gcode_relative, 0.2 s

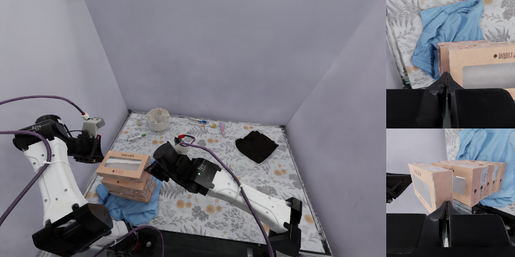R 207 236 276, 48 66 -58, -8 -62 -78, 0. L 229 433 269, 51 -18 -84, -12 -98 14, 0. Camera -42 64 805, 66 4 -75, 10 -99 3

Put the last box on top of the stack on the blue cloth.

T1 G91 G1 X-0.7 Y4.8 Z-0.4 A1.3 B-0.1 C0.4 S0.0
T2 G91 G1 X-1.6 Y-4.5 Z-2.0 A-1.5 B-0.4 C-0.6 S0.0
